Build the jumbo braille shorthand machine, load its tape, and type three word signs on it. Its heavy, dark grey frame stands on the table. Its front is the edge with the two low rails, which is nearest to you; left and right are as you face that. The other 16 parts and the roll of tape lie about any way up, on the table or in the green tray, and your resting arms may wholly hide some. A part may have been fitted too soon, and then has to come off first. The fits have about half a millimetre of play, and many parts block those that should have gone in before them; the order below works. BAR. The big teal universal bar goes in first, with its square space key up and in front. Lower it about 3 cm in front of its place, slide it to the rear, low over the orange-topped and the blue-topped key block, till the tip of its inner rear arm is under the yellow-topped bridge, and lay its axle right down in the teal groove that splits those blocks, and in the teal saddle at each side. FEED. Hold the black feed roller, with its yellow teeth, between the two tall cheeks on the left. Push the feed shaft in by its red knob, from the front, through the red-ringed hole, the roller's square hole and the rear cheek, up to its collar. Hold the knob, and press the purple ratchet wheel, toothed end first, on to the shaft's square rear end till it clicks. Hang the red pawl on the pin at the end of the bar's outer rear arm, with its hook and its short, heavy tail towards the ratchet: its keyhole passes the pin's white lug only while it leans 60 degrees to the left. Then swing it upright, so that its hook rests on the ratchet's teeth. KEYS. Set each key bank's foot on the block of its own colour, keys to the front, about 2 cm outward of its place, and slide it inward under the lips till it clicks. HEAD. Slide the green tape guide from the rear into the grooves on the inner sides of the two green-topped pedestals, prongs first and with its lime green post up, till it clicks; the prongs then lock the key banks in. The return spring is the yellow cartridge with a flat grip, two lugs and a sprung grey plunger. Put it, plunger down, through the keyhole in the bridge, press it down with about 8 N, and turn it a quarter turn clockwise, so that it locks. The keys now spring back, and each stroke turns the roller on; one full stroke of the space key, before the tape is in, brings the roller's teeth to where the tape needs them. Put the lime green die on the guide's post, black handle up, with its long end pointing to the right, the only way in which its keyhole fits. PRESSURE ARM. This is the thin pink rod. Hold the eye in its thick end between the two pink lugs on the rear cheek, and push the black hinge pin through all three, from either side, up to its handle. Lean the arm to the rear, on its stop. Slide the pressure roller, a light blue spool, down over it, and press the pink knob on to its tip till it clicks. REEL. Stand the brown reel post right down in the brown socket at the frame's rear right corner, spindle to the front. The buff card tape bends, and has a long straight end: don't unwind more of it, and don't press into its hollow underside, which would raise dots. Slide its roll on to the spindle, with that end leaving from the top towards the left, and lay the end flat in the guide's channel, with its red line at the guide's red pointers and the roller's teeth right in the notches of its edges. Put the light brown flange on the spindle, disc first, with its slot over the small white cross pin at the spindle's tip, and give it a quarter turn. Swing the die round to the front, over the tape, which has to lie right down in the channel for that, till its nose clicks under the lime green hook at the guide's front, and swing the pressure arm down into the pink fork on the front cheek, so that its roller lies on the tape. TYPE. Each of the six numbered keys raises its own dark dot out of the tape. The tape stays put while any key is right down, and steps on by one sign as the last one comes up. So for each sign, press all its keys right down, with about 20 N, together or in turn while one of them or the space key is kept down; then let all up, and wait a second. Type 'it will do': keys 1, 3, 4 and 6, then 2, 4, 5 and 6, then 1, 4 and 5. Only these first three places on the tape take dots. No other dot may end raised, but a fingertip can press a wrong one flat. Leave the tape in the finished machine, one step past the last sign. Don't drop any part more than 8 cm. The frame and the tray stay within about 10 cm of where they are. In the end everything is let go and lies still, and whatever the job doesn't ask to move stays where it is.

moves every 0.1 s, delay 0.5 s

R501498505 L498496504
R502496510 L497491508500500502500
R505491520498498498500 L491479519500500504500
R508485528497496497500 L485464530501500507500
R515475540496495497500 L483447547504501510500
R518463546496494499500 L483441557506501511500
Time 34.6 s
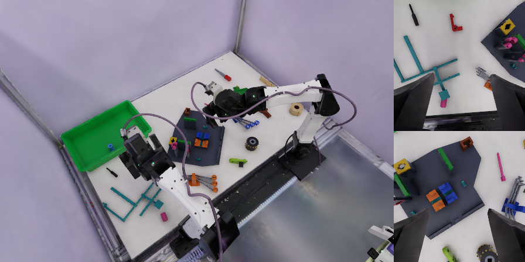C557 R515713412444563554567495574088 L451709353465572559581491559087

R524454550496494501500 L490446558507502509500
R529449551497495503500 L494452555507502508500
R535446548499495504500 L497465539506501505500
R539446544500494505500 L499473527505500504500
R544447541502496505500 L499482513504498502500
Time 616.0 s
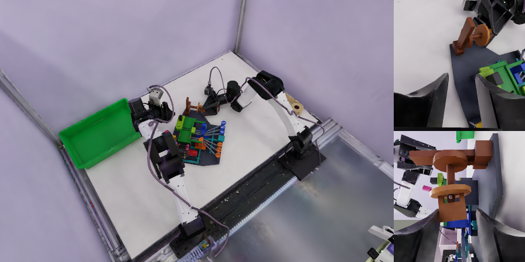C557 R504750448406499467499600500052 L467733433555532577584476451043

R502498500
R503500499
R503501499
R503501499
R502501499
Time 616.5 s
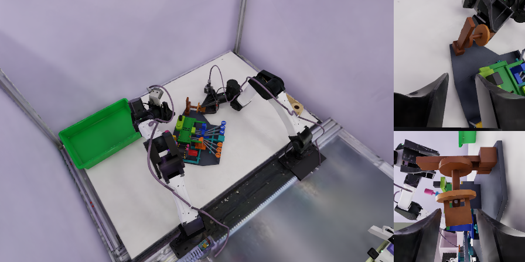C557 R503748449405499469499600501052 L467733433555532577584476451043

hold
R501502500
R501502500
R500503500
R500503500
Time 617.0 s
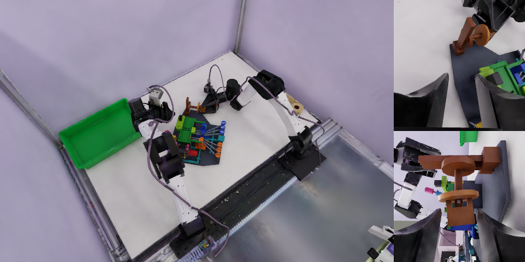C557 R503747449405498468498600502052 L467733433555532577584476451043

R500504500
R500504500499501498500
R500504500
R500504500
R500504500
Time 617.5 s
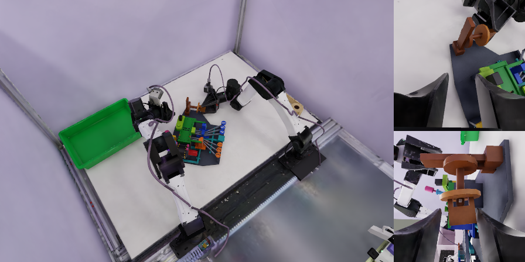C557 R503746448406498467497600502052 L467733433555532577584476451043

R501503500
R501502500
hold
hold
hold
hold
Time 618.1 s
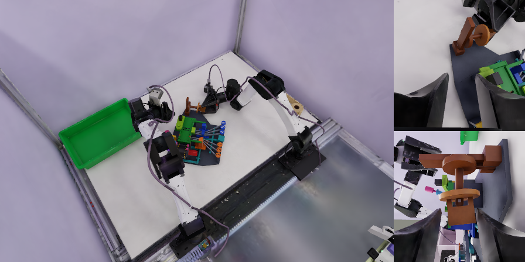C557 R503747448406498467498600502052 L467733433555532577584476451043

R500497500
R499497500
R499497500
R499496501
R500496501
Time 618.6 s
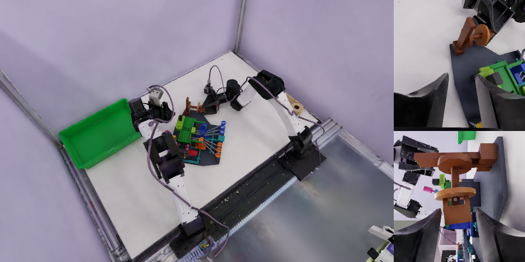C557 R504748448406500467499600501052 L467733433555532577584476451043

R500497501
hold
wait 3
R500501500500499501460
R500501500500499501460
R500501500500499501460
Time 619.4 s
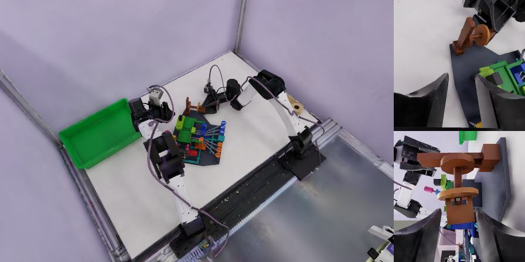C557 R503747448406499467499600502052 L467733433555532577584476451043

R500501500500499500466
R499501500500500500466
R499501500499500500466
R499501500501500500490
R500500499503500499490
R500500499505500499490
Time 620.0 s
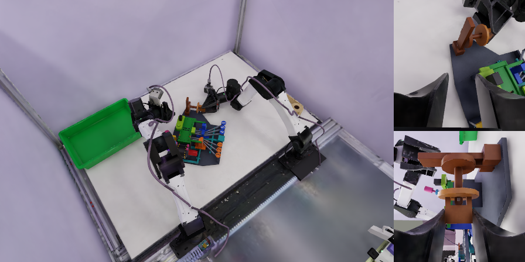C557 R503747448406499467498600502035 L467733433555532577584476451043

R500501499506501498490
R500499500506501497490
R500499499506501497490
R501500499506501496490
R501500499506501496490
R502501499507501496490
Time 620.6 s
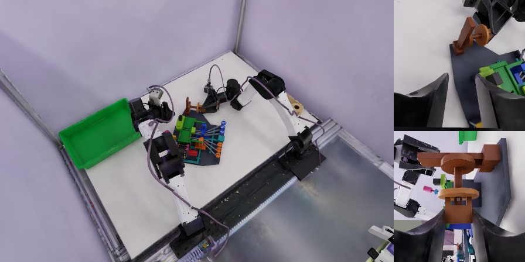C557 R503747448406499467498600503035 L467733433555532577584476451043

R502501499507502496490
R502501498508502496490
R502501498509502496490
R501501498511501496490
R501501498512501496490
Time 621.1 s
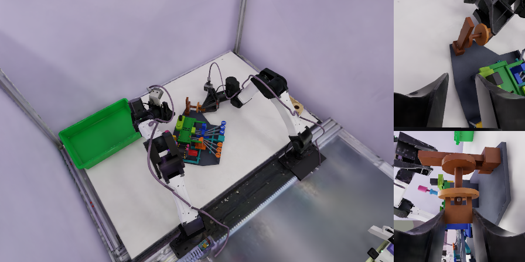C557 R503747449406504467500599511035 L467733433555532577584476451043

R501501498513501496490
R500501499515501496490
R500502498517501496490
R500502499518502495490
R501502499521502495490
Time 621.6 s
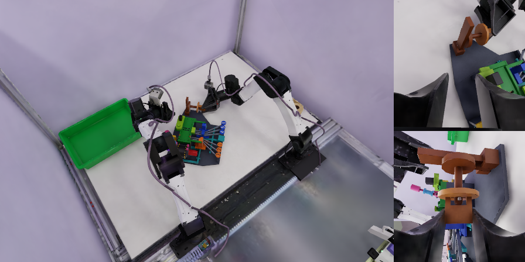C557 R504747449406509468502598520035 L467733433555532577584476451043

R501502499523502494490
R502502499525501494490
R502502499526501494490
R502503499527501494490
R502502500528501494490
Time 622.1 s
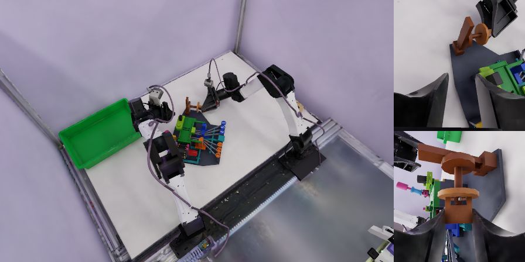C557 R503747448406517471505593536035 L467733433555532577584476451043

R502502500528501494490
R502502500529501494490
R502502501529501494490
R502502501529501493490
R502502501529501493490
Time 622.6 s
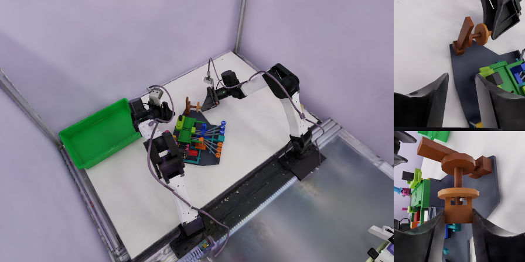C557 R503747448407528477510582556035 L467733433555532577584476451043

R502502500528500494490
R502501501528500494490
R502501501527500494490
R503501500525500494490
R503501500524500495490
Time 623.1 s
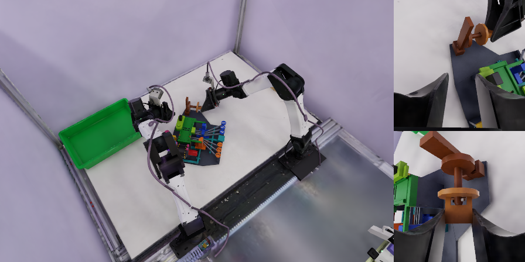C557 R503747448409540489515558580035 L467733433555532577584476451043

R503501500522500495490
R502500500521500496490
R502499500519500497490
R502499500518500497490
R502500499516500497490
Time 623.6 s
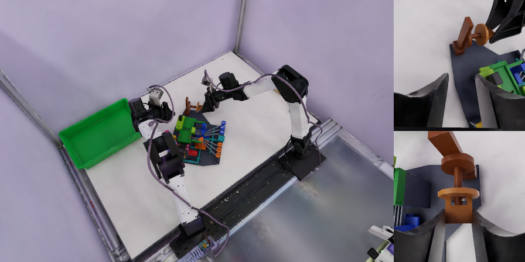C557 R503747448411546501518532593035 L467733433555532577584476451043

R501499499514500497490
R501499499512500498490
R501499499511500498490
R502499498508500499490
R502499498506500499490
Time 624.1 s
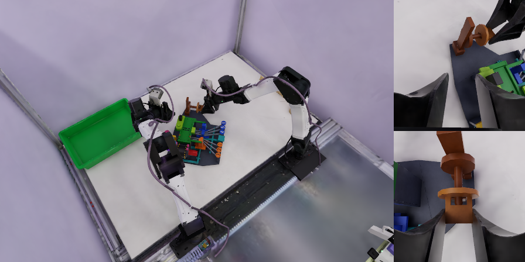C557 R503748448413549511519513597035 L467733433555532577584476451043

R502500498505500499490
R502499498504499499490
R502499497503499500490
R501500497
R501499498
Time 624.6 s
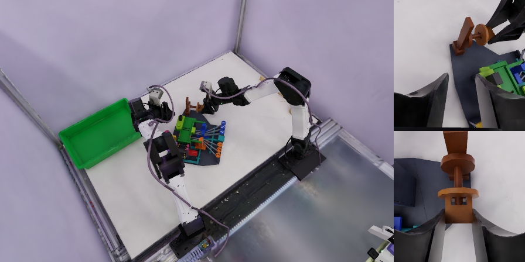C557 R503748448414549516519502598035 L467733433555532577584476451043

R500499498
R500499498
hold
hold
hold
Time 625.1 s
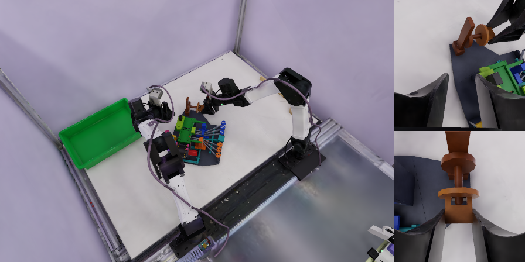C557 R504748448414549517519499598035 L467733433555532577584476451043

hold
R502500500
R505500501
R508500500
R509500500
R510500500
R510500501
R507500501
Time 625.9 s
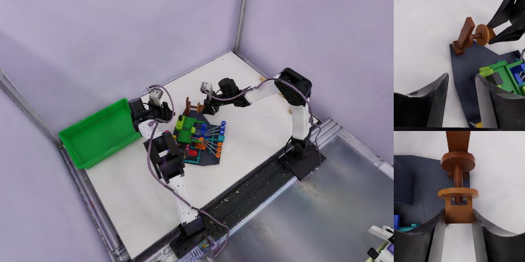C557 R504748448415549517519499598035 L467733433555532577584476451043

R504500501
R501499502
R500498502
R500498502
R499498501
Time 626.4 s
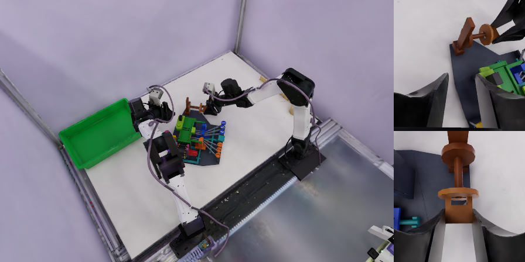C557 R507748447415550518520498598035 L467733433555532577584476451043

hold
hold
hold
hold
hold
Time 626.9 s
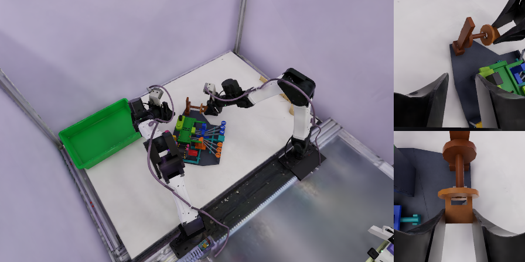C557 R508748446415549517519499598035 L467733433555532577584476451043

R505500499
R511499497
R515497495
R517494495
R518483496500500499490
R520477496
R519477499501500495490
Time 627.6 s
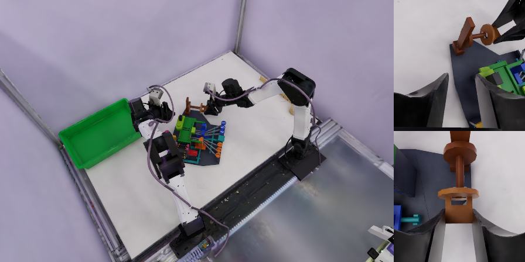C557 R508748446414549516518499598035 L467733433555532577584476451043

R518482502502500491490
R515495506502500486490
R511501512503500483490
R509501515506501481490
R508503517508501479490
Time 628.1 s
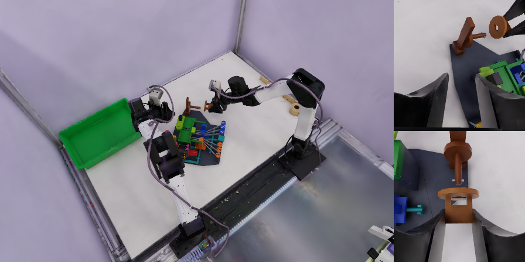C557 R513742446413547518519498598035 L467733433555532577584476451043

R511510518508501477490
R512517518508500475490
R514524517507499472490
R516526516507498471490
R518525516508497470490
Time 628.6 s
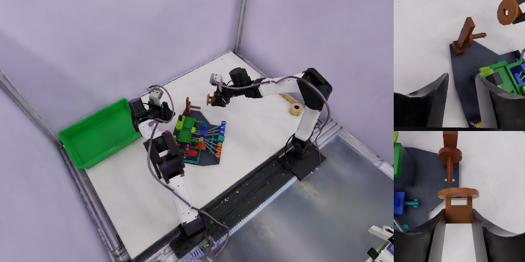C557 R516734449417551520517490598035 L467733433555532577584476451043

R519523515508496470490
R520522515508495468490
R521522514508494467490
R523521513508493466490
R525521511508491464490
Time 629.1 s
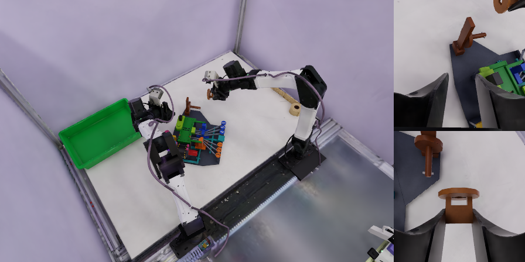C557 R518732458430566527512473596035 L467733433555532577584476451043

R526520510507490464490
R526519510506490464490
R527518509505489464490
R528516508504489464490
R527515506504489466490
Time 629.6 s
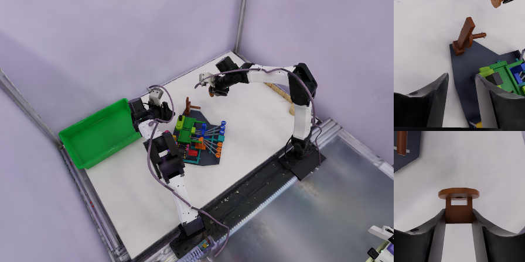C557 R521734465448579532496460592035 L467733433555532577584476451043

R526514504503489467490
R525513502502489469490
R523512502501489470490
R522511501501490471490
R521511501501490472490
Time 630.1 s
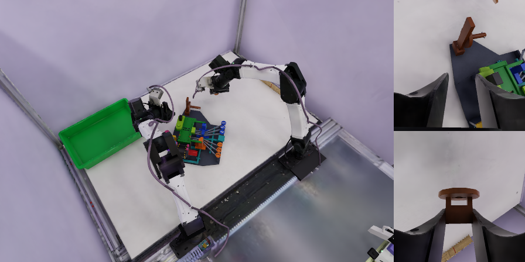C557 R526737471470589535472456586035 L467733433555532577584476451043

R521511500500490472490
R520511499500491473490
R519511500499491474490
R519511499499491474490
R519511499499491474490
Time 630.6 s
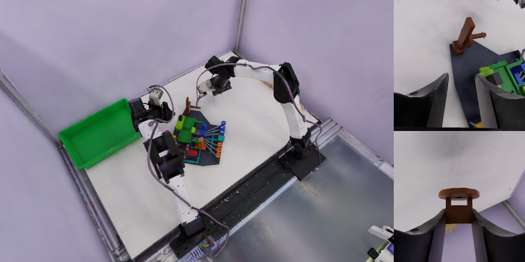C557 R530738475488592537452462579035 L467733433555532577584476451043

R519512499499491474490
R519514499499490473490
R519515500499489473490
R518520500498488472490
R518524501498488471490
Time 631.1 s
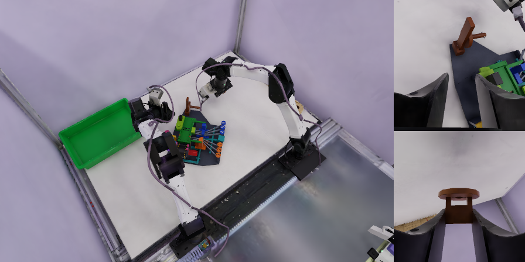C557 R533739477500592538439470574035 L467733433555532577584476451043

R516528500498490475490
R514531498499493479490
R513527495499495483490
R513526494499497486490
R511522493499498487490
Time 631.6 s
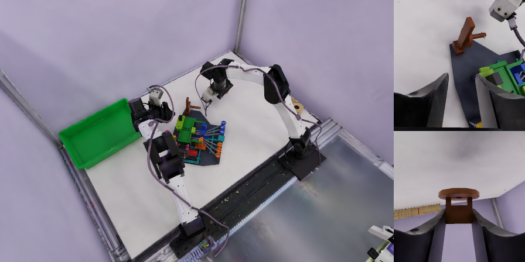C557 R536743479514591539426483565035 L467733433555532577584476451043

R511518494499498488490
R511515493499499488490
R512513493499499488490
R512513493499499488490
R512513492499499488490
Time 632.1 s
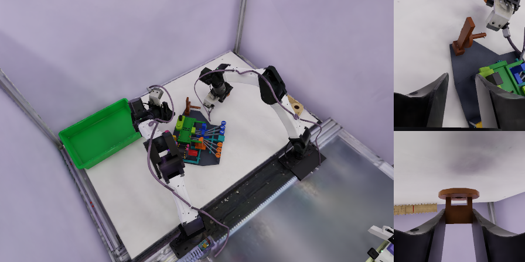C557 R538749480521589540421491561035 L467733433555532577584476451043

R511512493498499489490
R510509494498499491490
R508502496499500494490
R506497499
R503496499
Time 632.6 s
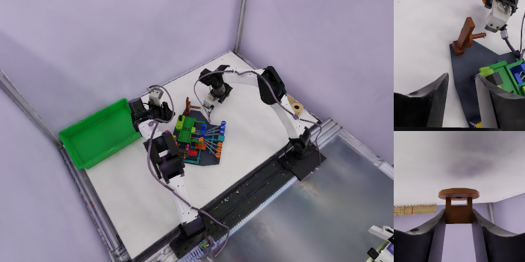C557 R537751480522589541421492560035 L467733433555532577584476451043

R501497500
hold
R499498500
R499498500
R499498500
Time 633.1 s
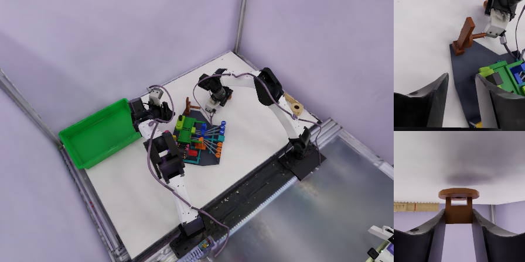C557 R540754479530587540419500559035 L467733433555532577584476451043

R499498500
R499498500
R499498500
R499498500
R498498500
R498498501
R498503501
R499508500
R499512501
R499515502499501502490
R498513504
R497512504
R498512503
R500512502
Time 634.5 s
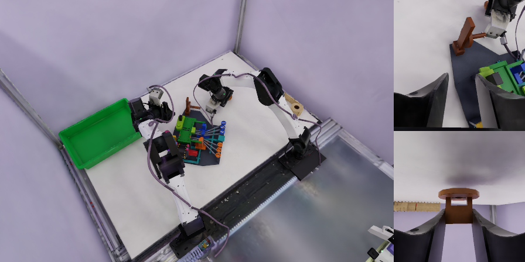C557 R541755478531586540419501559035 L467733433555532577584476451043

R501512502
R501512501
R501511501
R501511501
R501510501
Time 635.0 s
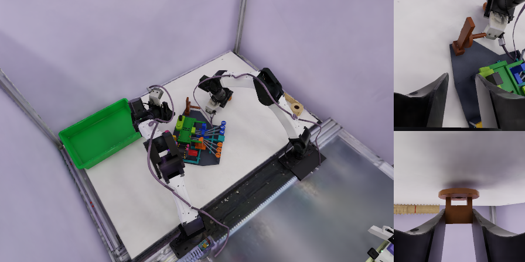C557 R540756479529587541420500559035 L467733433555532577584476451043

R501510501
R501509500
R501505500
hold
hold
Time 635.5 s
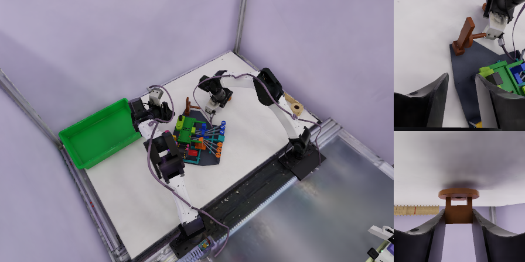C557 R540757478528587540420499559035 L467733433555532577584476451043

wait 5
R499500499500500500514
R498500498500499500512
R497496496500499500511
R495489495
R494479493
R492471490
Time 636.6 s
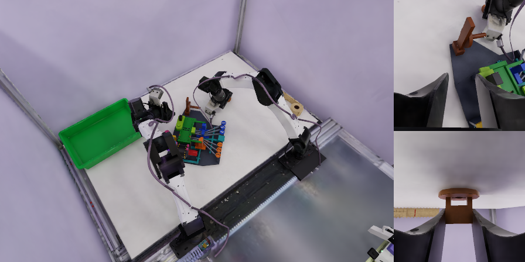C557 R540759478529587540420500559035 L467733433555532577584476451043

R491468489
R489467489
R498468492504504502500
R507466496505509504500
R520460499510521508500
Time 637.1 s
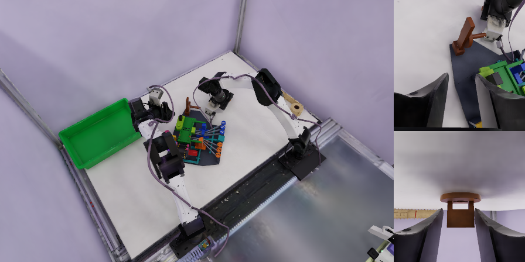C557 R540760478530588538420501560047 L467733433555532577584476451043

R530452501514530512500
R545442501522546519500
R558433502529558524500
R568436498532564525505
R569443495534565524505
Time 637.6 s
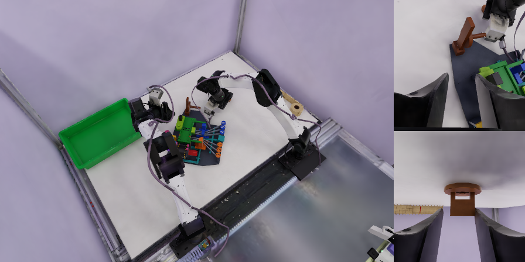C557 R539756475531588537421502562047 L467733433555532577584476451043

R567456489534563523510
R564464487534562522507
R560471485536562522510
R554473487539561523506
R550478487541561522509
